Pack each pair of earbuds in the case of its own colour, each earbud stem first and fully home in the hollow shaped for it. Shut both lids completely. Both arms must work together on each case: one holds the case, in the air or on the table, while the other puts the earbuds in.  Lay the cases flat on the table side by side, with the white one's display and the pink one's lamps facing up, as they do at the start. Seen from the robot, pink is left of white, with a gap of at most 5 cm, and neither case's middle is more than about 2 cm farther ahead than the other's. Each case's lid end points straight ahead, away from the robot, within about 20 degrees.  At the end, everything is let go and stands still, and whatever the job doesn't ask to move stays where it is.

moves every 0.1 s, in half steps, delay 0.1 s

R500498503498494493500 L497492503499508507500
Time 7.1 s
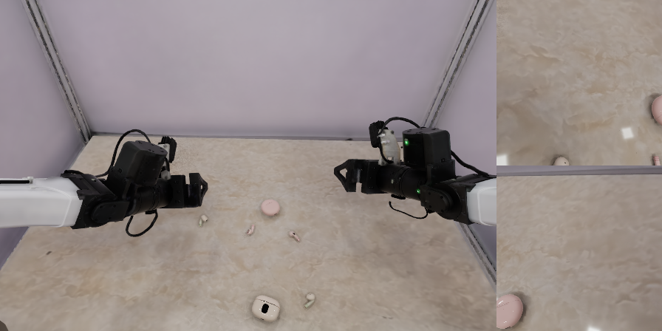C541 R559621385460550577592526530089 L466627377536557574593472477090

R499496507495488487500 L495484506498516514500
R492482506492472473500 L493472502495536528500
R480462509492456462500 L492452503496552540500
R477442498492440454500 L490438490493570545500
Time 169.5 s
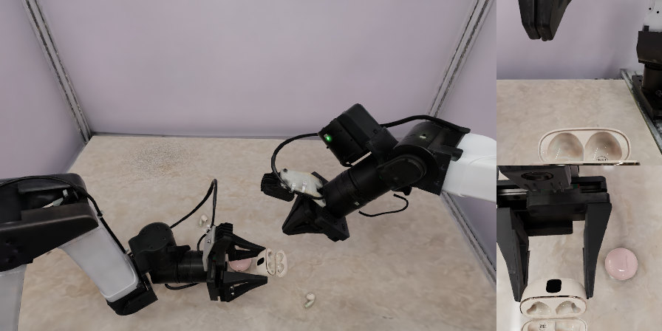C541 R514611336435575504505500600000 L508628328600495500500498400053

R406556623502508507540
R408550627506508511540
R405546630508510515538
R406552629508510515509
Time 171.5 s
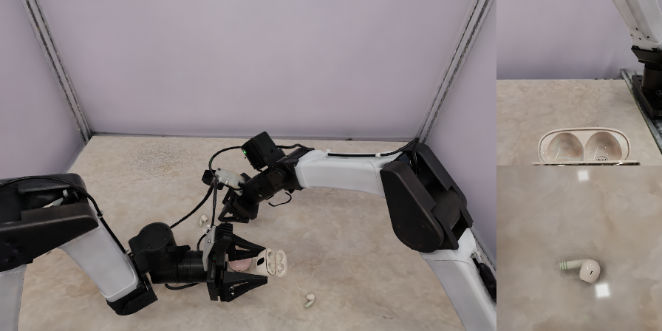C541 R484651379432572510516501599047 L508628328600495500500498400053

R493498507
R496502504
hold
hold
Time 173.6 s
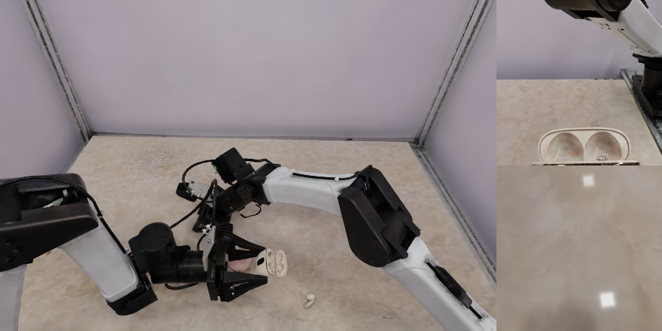C541 R467662380431572508514502599047 L508628328600495500500498400053

R503504506
R503504506
R502504504
R503502503
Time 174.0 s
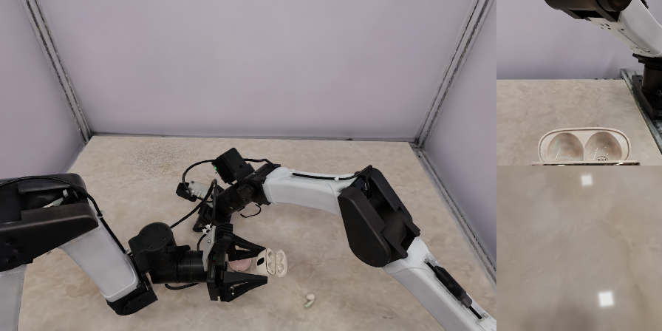C541 R467663380431572509515501599047 L508628328600495500500498400053

hold
hold
hold
hold
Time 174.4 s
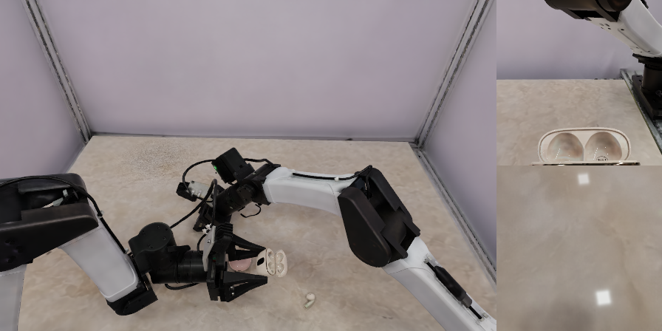C541 R467663381431572510515501599047 L508628328600495500500498400053

R500502497499500501495
R500502497499500501495
R500502497499500501492
R501504496499500499492
R503506494499500499492
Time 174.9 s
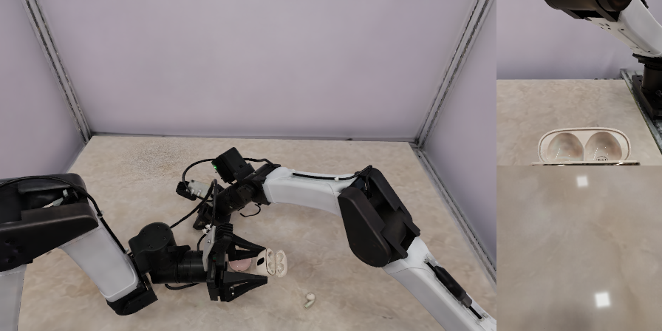C541 R467662381431571511516500599039 L508628328600495500500498400053

R503506494497500497492
R504506496499500499492
R503500497499500499492
R503500497499500499495
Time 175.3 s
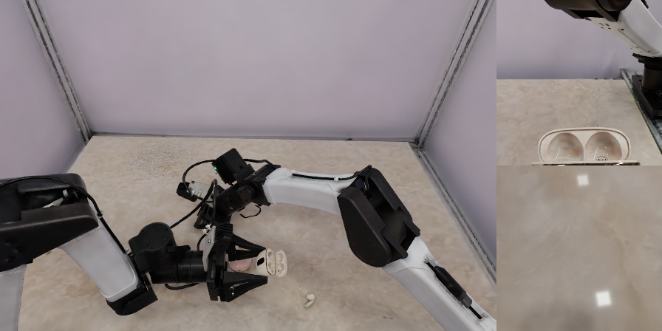C541 R467663381431572511516501599030 L508628328600495500500498400053

R503500497499500499495
hold
R503500497499500499506
hold
R503500497
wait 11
R501474496 L501488487500502500490
R503450494 L502476474499506501490
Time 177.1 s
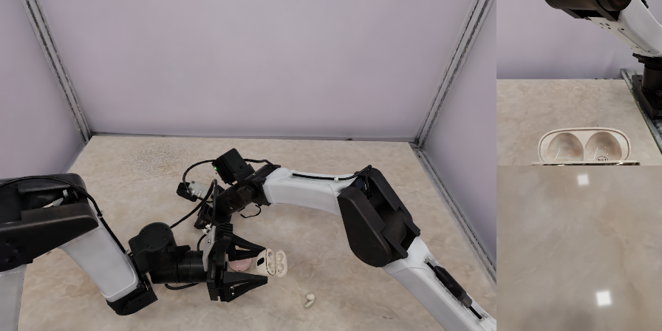C541 R467663381431572510516501599029 L508628328600495500500498400053

R505426494497510494500 L499450436499514501490
R506404500497522494500 L496424405500520500490
R506414508498548490500 L482416379500526500490
R505428513501568490500 L473428371500528503490
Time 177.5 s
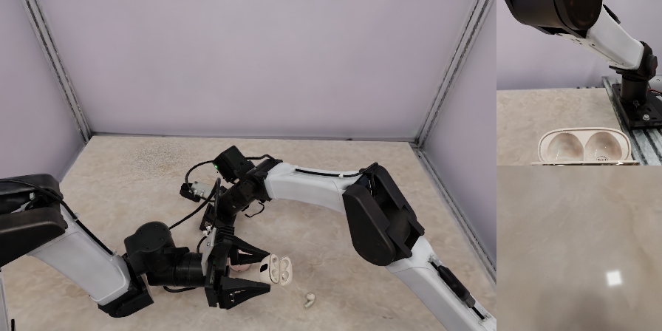C541 R472662378438578508522507597029 L509619319599493492492499400053

R506436511505582491500 L473464400496522507490
R514452511507592493500 L475492430495516511490
R529464513511600497500 L485518467495506514490
R537464522516604501500 L491530486495502514490
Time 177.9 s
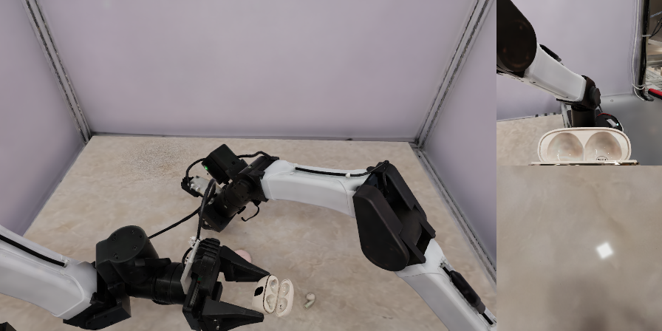C541 R475657375455585526558505582029 L506608302597491479479501402053

R546462521526606508500 L494526495496500510490
R545452526533608515500 L494520500499500507490
R545450523542604523500 L494516500
R539444523549600530500 L493516499
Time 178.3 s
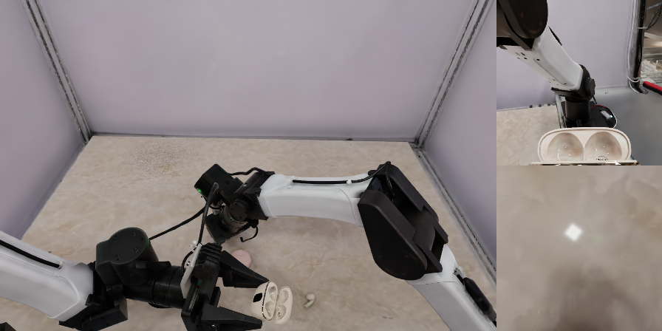C541 R486660371479586546588496548029 L506609302598494479479499402053

R532464525548580528500 L494512500
R521480528542564526500 L494506500
R507490531535542522500
R497496533527528518500 L499496501
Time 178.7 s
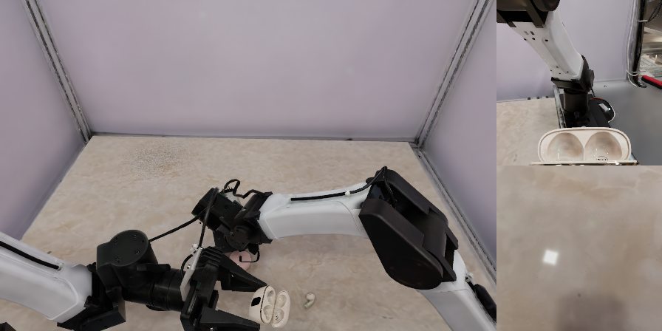C541 R492662370492579560598495521029 L505611301598496479479498402053

R490498529523516513500 L500496500
R485500524519510509500
R485500522517506508500
R485498522516506507500
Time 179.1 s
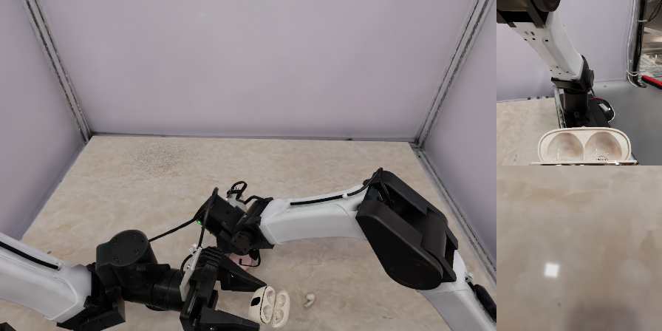C541 R494663371493577564599497514029 L505611301598496479479498402053

R486498520514504505500
R486496520514504505500
R486496520514504505500
R485496519514504505500
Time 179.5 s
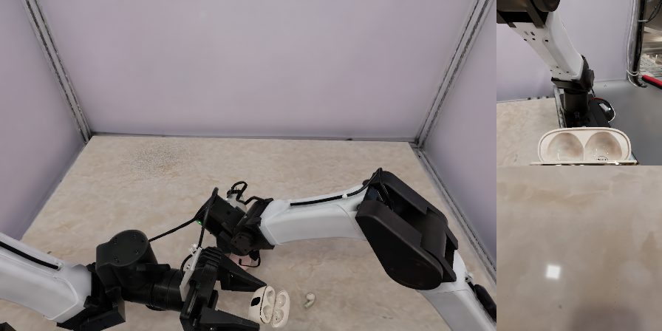C541 R493663372493576565599498513029 L505611301598496479479498402053

R488498516513504504500
R490502510509502503500
R492502506
R493498502
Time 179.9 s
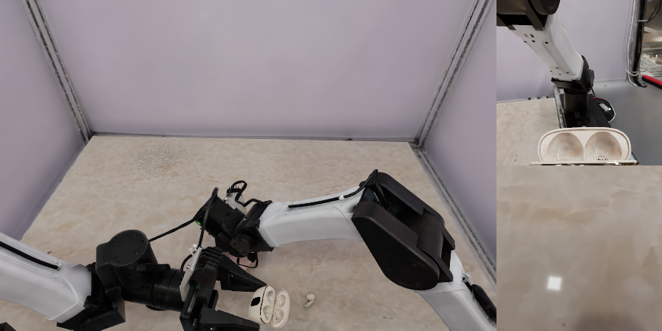C541 R493663373493572569599499511029 L505611301598496479479498402053

R494498500
R497498500
hold
hold
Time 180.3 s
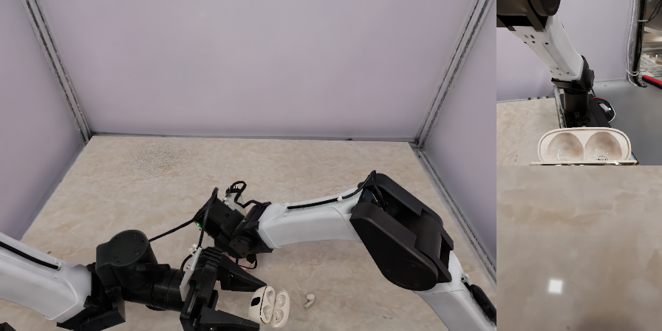C541 R492663374493572569599499511029 L505611301598496479479498402053

R497498500500500500521
R497498500500500500521
R499498501500500500516
hold
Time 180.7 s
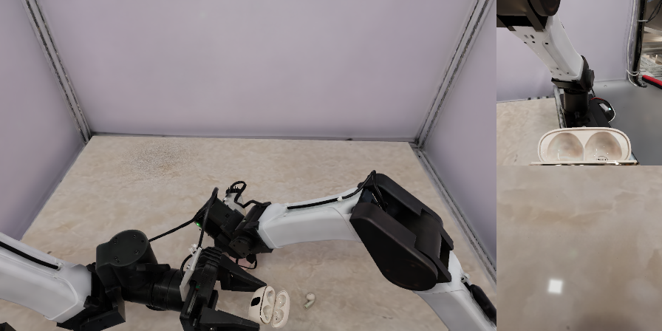C541 R492663374493572569599499511049 L505611301598496479479498402053

hold
hold
R504480493499500499500
R510464487
R506428479
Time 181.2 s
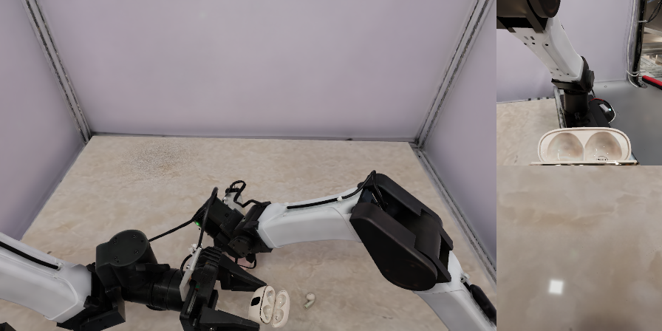C541 R492663373493572569599499511050 L505611301598495479479499402053

R498390476502500504500
R507390487486480498500
R517398502473464494500
R527424512461442488495
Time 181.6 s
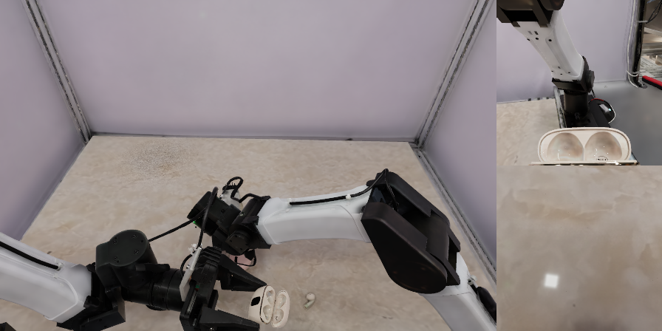C541 R491655370492574567599497515050 L505611301598495479479499402053

R534452516453426486495
R536462506454412490492
R524458492455402499492
R511448483464394512492
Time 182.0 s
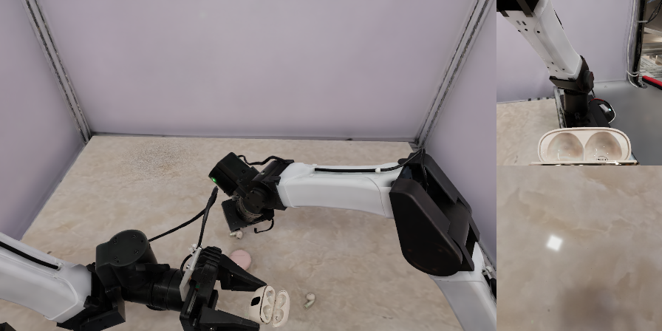C541 R497651376483586548591495542042 L505611301598495479479499402053

R498436484472390526495
R497440489484390540500
R496446493493390551500
R501458493505394559500
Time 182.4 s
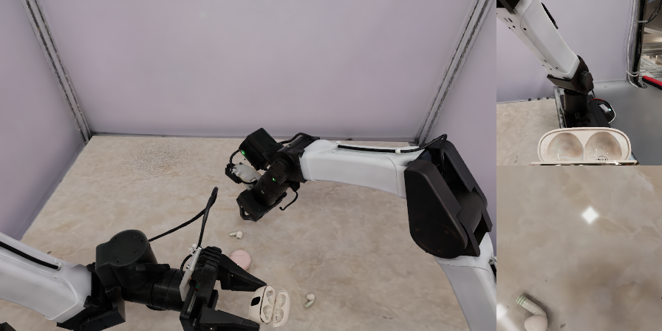C541 R500649378462590522565509576036 L505611301598495479479499402053

R507470490512396566500
R517484485522400573500
R518478487529406580500
R519486477532416583500
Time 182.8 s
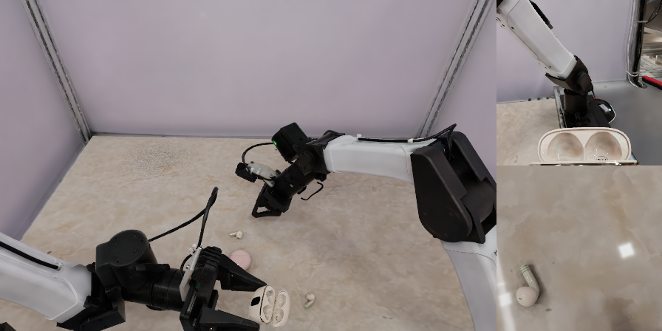C541 R506651380435576501521517596036 L505611301598495479479499402053

R520494467531424581500
R497510453517442563500
R477520446503458544500
R470510450497472530500
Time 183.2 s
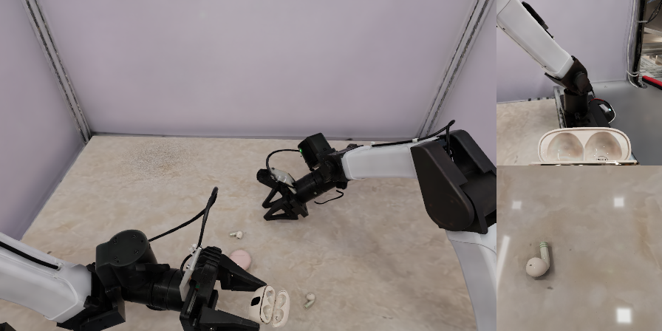C541 R510655380419558490493508599036 L505611301598495479479499402053

R473494453495478523500
R479486455495482520500
R486486459493486516500
R492488465492488514500
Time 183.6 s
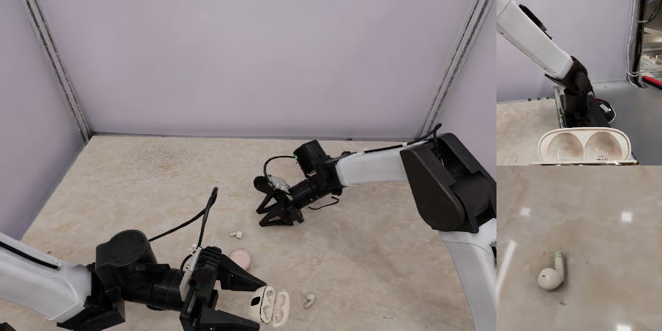C541 R506656377418555487488506599036 L505611301598495479479499402053

R496490466490488513500
R496488469490490513500
R498488470490490513500
R498488470490490513500
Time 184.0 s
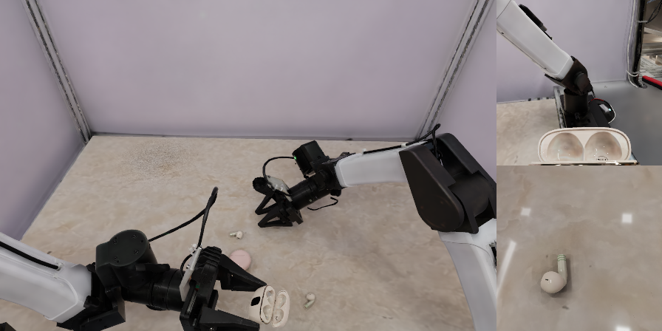C541 R506656377418555486487506599036 L505611301598495479479499402053

R498488470490490513500
R496488477492492512500
R497486486496494510500
R497486494499496507500
